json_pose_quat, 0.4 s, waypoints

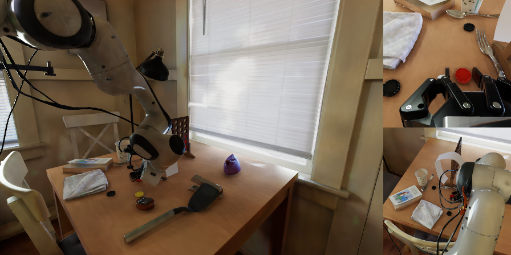R 565 201 19, -1 78 -62, 100 0 -2, 48. Camera 184 -509 429, 69 69 -23, 70 -71 0
{"arm": {"position": [0.565, 0.201, 0.019], "rotation": [0.313, -0.641, -0.634, -0.300], "gripper": 0.048}}

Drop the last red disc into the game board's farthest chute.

{"arm": {"position": [0.570, 0.203, 0.013], "rotation": [0.308, -0.641, -0.633, -0.307]}}
